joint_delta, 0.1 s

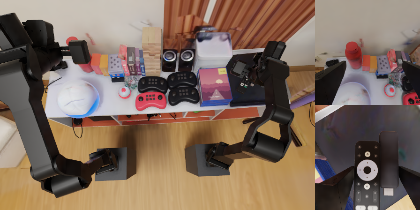R joints -25 93 70 -41 7 5, 342 -414 129, 35 -29 -89, -54 -84 7, 57. L joints 16 79 100 -61 13 11, 355 288 370, 78 -2 -63, -2 -100 0, 85. Camera 12 13 810, 31 -1 -95, -4 -100 -1

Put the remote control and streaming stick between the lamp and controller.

R539442526419490484460
